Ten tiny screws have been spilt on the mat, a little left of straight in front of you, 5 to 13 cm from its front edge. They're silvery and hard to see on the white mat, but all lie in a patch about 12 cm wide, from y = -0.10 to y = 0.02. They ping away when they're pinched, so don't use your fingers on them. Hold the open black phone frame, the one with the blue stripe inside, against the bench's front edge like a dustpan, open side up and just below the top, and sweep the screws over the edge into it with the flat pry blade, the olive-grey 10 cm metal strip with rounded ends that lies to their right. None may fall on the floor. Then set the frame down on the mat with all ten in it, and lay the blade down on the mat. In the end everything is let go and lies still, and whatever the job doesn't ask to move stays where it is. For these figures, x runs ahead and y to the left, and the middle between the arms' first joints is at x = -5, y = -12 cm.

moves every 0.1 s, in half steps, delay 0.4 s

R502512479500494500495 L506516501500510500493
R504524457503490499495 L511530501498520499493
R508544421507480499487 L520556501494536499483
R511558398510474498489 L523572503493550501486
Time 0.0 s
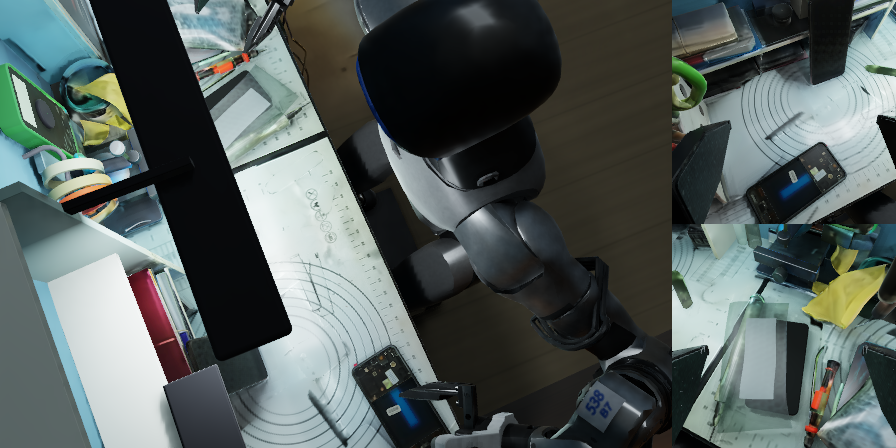C579 R462677346446558439428506570082e516674373 L513658226419559502498493600082e577655242

R512566387510470498484e495508493 L528586503492556498480
R516568383508466497489 L530592504490560497486
R523568373504462496485 L533596505493560496480
R519568377505466498489 L535598506493560496486e484510483
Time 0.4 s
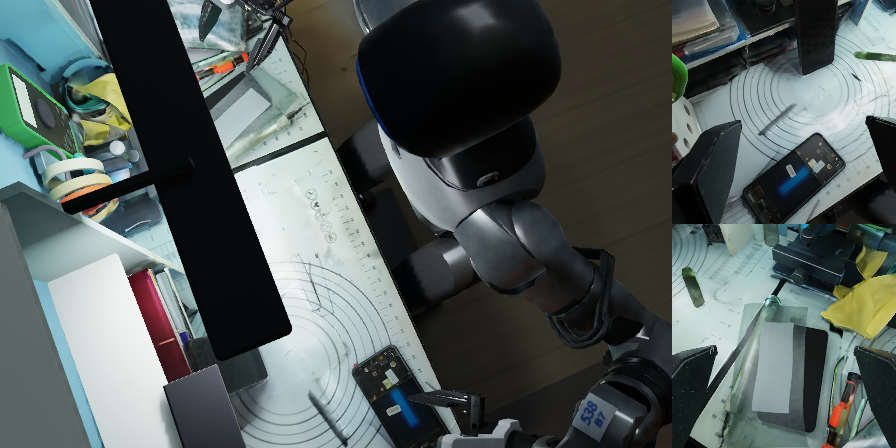C579 R463682337451559436424506564070e515676371 L516665226420558514511492599066e580656246

R517568381507468499484 L537602507494560495480e478508473
R516572387510468498489 L536600509495560497486
R518572388508468497493e443516458 L535600506494558499491
R519574391508468497500 L538602508495558497500
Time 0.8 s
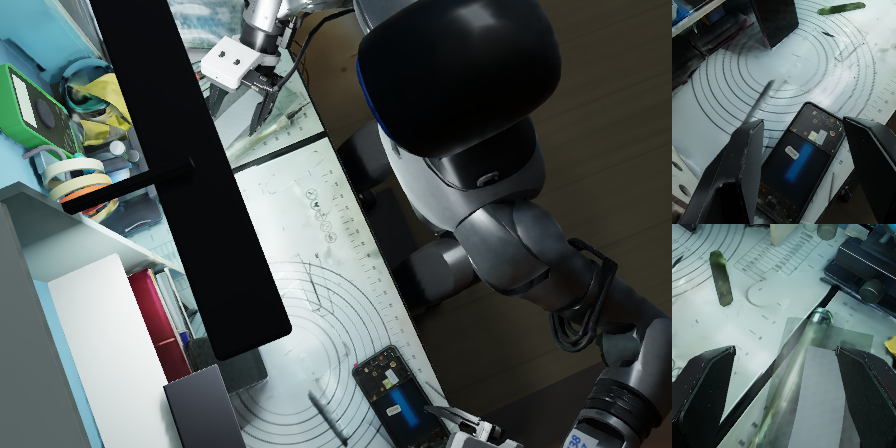C579 R465694318464563431413505549051e511679368 L521680227428558538543495590041e579661247

R518560411505474498500 L532584507496548500500
R513546428504478500500 L530566508499536502500
R508524462504488502500 L523538507502518501500
R503508481501494503500 L520520505502506496500
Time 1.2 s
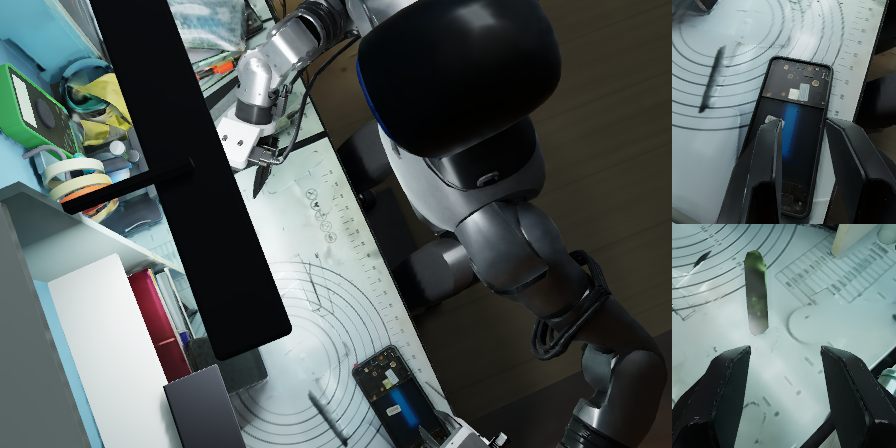C579 R466706298478567429406504533037e502682361 L527698228447562558571496570023e573662241

R500496491 L511506505
R497490492
R497490492 L495496497
R497488492 L495494497
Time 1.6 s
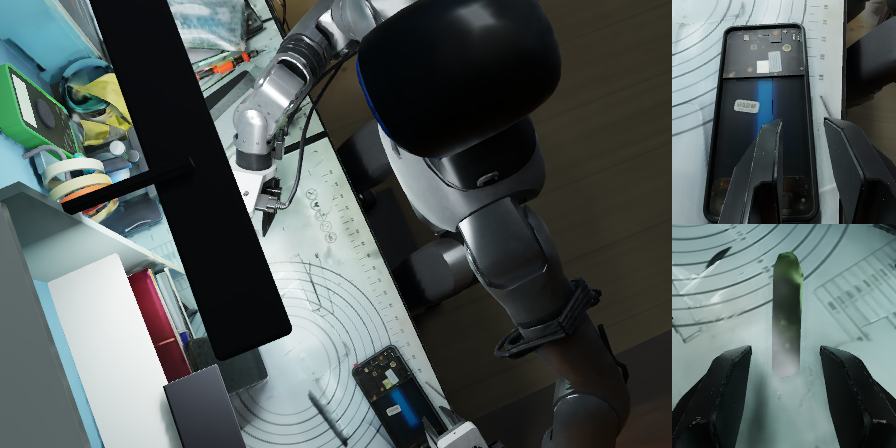C579 R469714288487570429403505523036e496684355 L531709229459562567584497554023e563661233

R497490492 L496496498
R498492495
R499496497
R499496497
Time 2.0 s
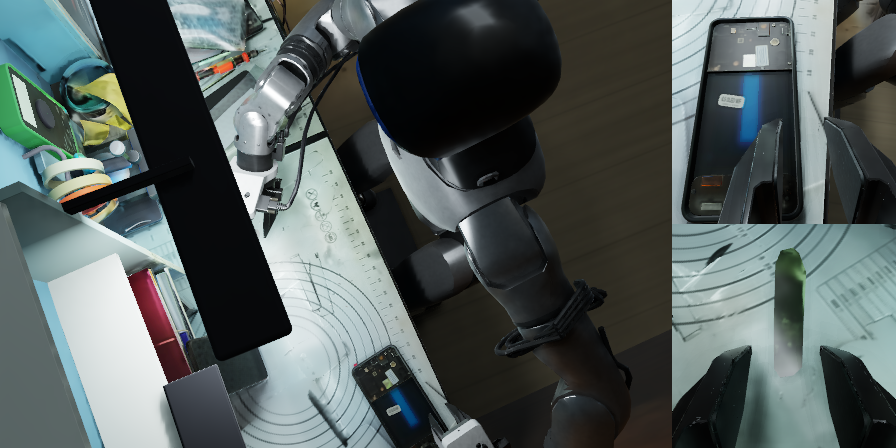C579 R469715288488570429403505522036e496684355 L532709229460562567584496554023e563661233

hold
hold
hold
hold
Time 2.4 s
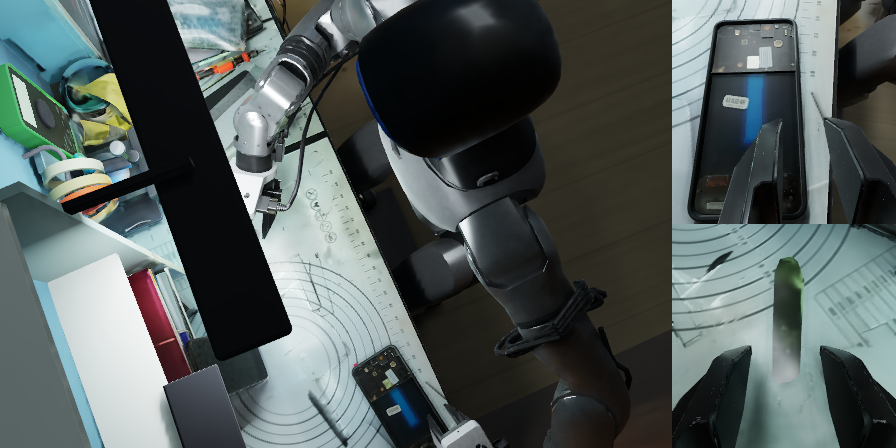C579 R469714288487569429402504522036e496684355 L532709229459562567584496554023e563661233

R501516503 L496512507
R500530504 L492524512
R500536504 L493530514
R500530504 L498528513
R499524502 L504522506
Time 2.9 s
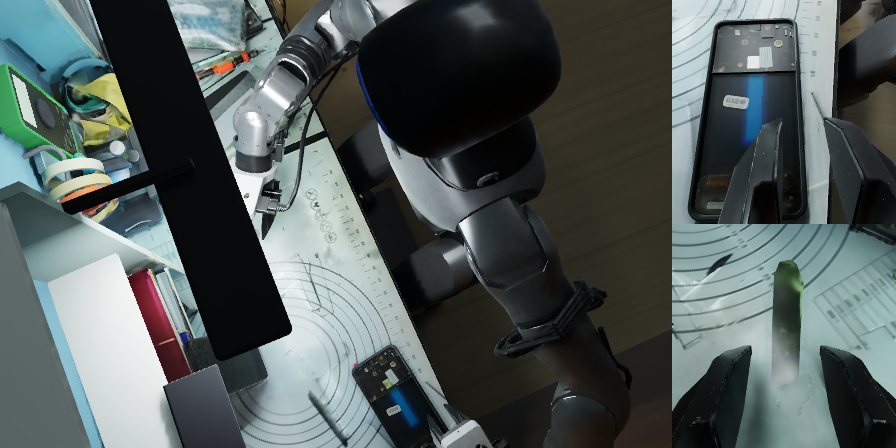C579 R469713287487568428402504522036e496684355 L531709229459562567584497554023e563661233

R501522503 L505520503
R501522503 L506518501
R501520503 L508518502
R501514503 L506512501
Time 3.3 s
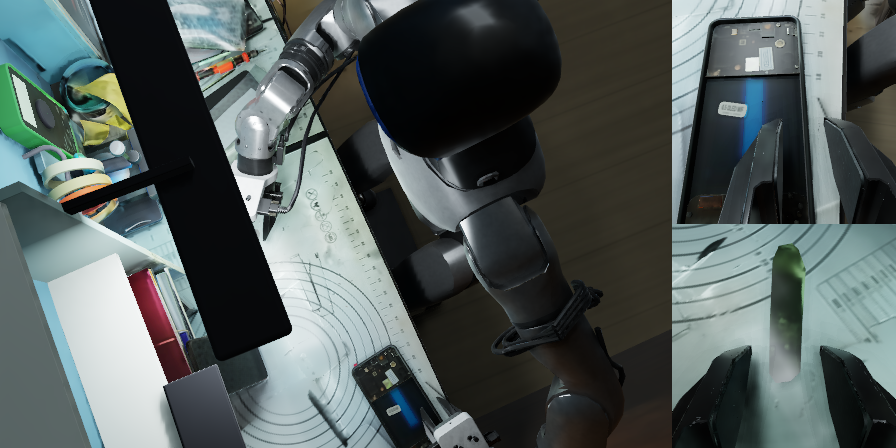C579 R468718288487568428402504521036e498684355 L530713231459562567584497554023e562664234

R503510504 L506508501e491500496
R503508504501502498464 L505506503501504498477e491498496
R503508504501502498464 L504502502501500498477
R503508504501502498479 L504502502501500498491
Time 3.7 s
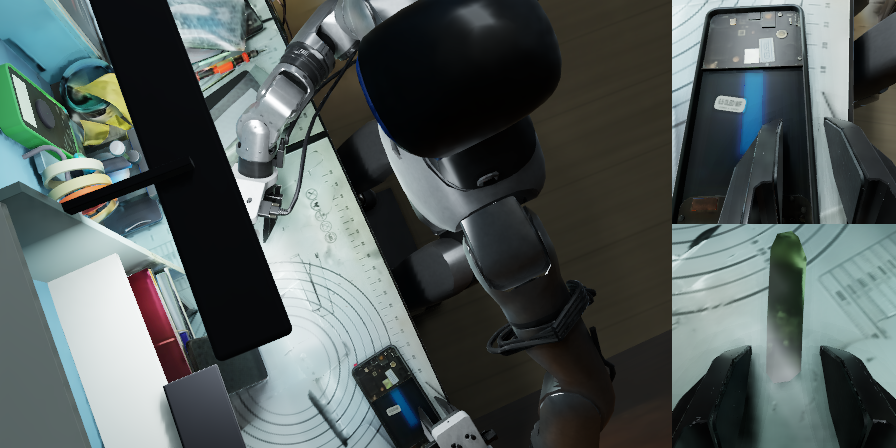C579 R468720287487568428402503521036e498685355 L529715231458562567584498555023e561666234

R502508505502502496483 L504504502
R502506505504502497483 L502504501
R502506505504502497483
R502502505 L504502502
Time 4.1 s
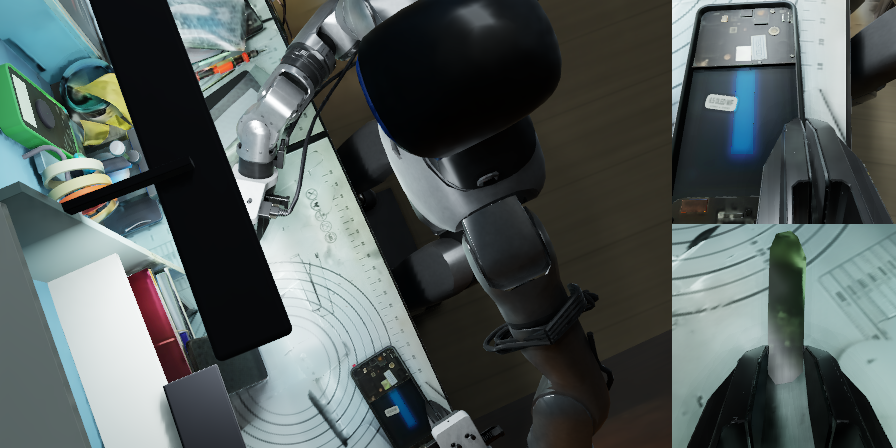C579 R468721287486568428402503522018e499685355 L530716231460562567585497553002e560666233

R503496504 L504500502
R503496504
R501496503
hold
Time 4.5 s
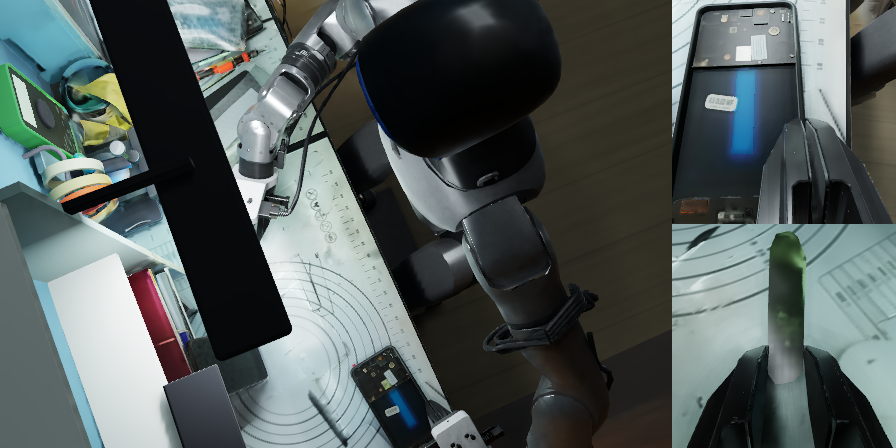C579 R468721287486567428402503522018e499685355 L530716231460562568585497553002e560666233

hold
hold
hold
hold
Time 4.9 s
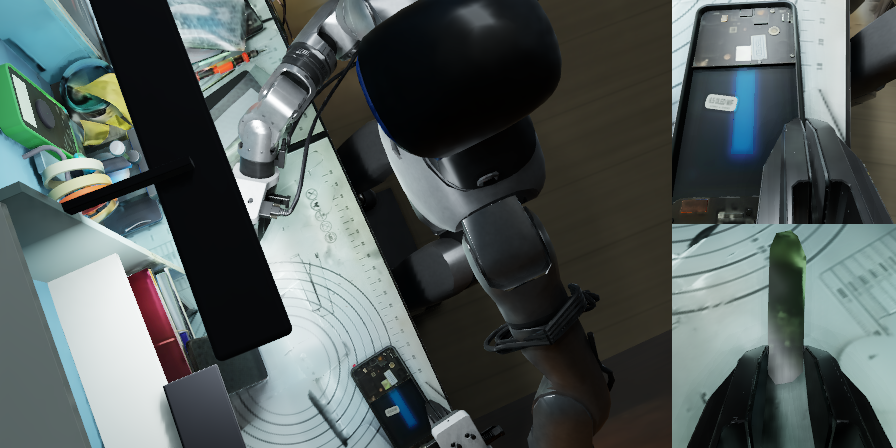C579 R469721288486569429403504523018e499685355 L530716231460562567585497553002e560666233

hold
hold
hold
hold
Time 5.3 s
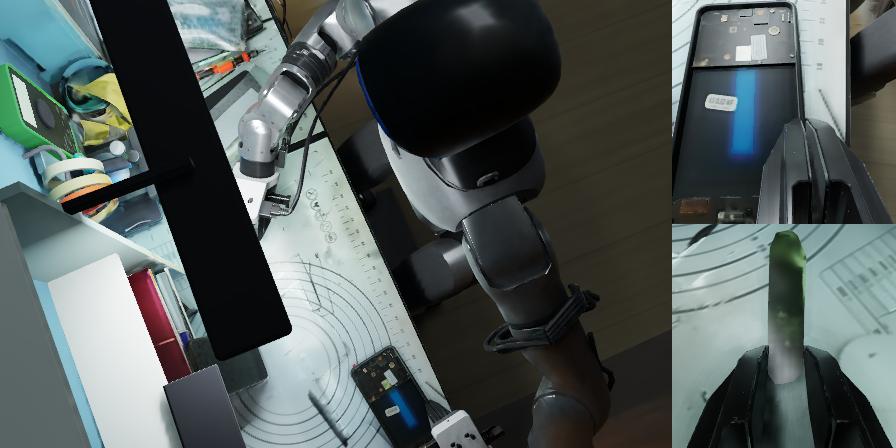C579 R469721288486569429403504523018e499685355 L530716231460562567585497553002e560666233

hold
L501492503
R499496497 L500486504
R498492499 L496482521
R498488499 L489482535
R504484497497496501490 L487484563499506506499
R506480492497492501490 L483486583501510507499
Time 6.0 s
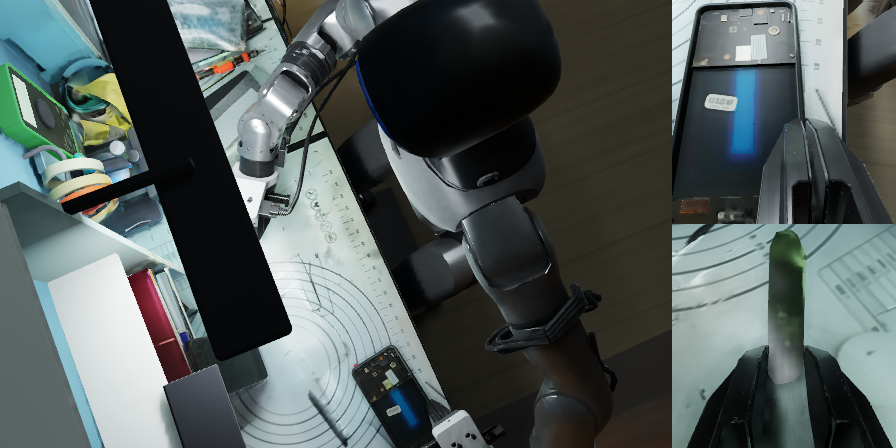C579 R468721288486569429403504523018e499685355 L531715232461563568585495553002e560664233

R519482489497482501490 L480486602500512509499
R530486486497472501490 L482488612502512510499
R541492480497458501490 L482490616502512510499
R548494475496448500490 L481492618504510511499
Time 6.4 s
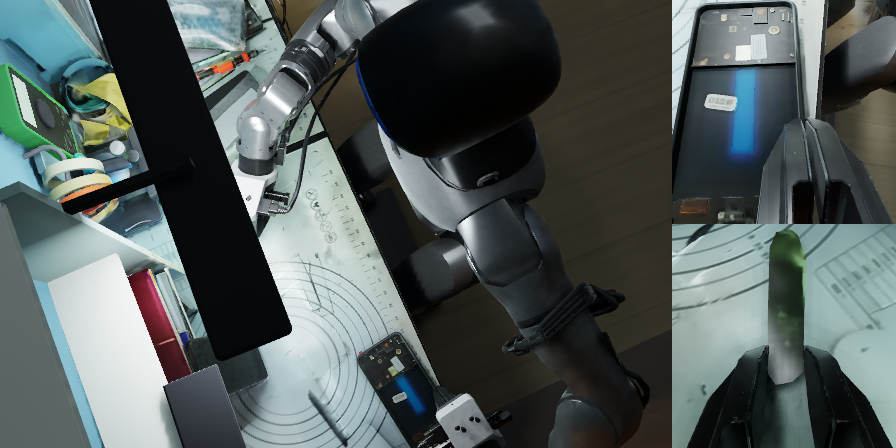C579 R468719289486570430403503523018e498684356 L532713238463564567584493554002e563655232

R544500475497444501490 L485496620503512508499
R539504475498444499490 L488500622503510508499
R530504472498448499490 L492502614502510505499
R521506475500456500490 L491500607502510505499
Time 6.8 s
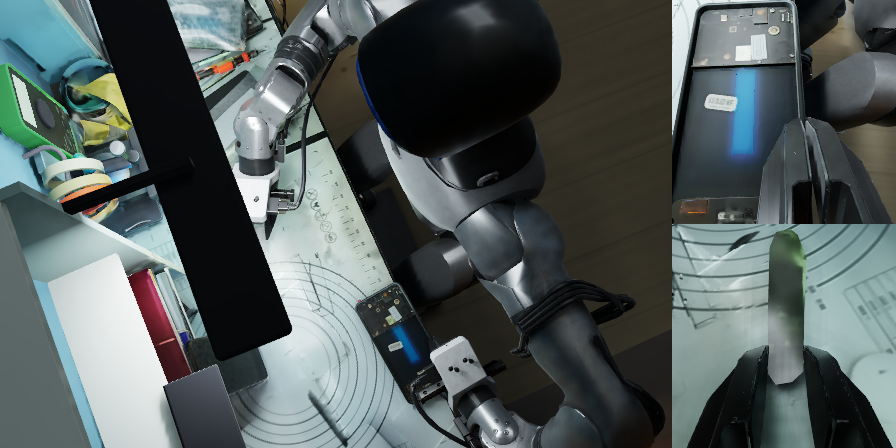C579 R473717287498569428400503505018e494682356 L531712255466565568587494549002e559644230

R518506478500468500490 L493498590503508504499
R516504477499478502490 L496498579501508503499
R510502485499488502490 L500496549502506501499
R503500490499494502490 L500492527503504504499
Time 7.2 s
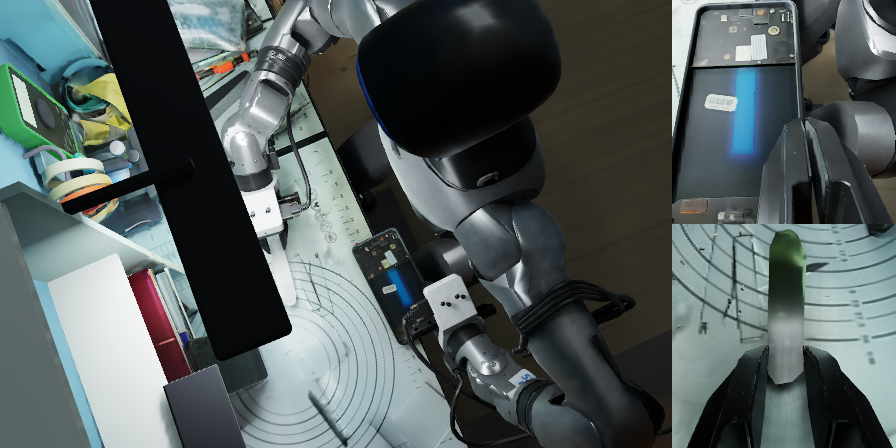C579 R479717283522568430404504473018e488680354 L529713275468564570589496545002e560645231

R500500496 L500490513503504504499
R498498495 L496488513504502504499
R498496495 L495488515506502505499e509506504
R498498495 L494488513506502505499
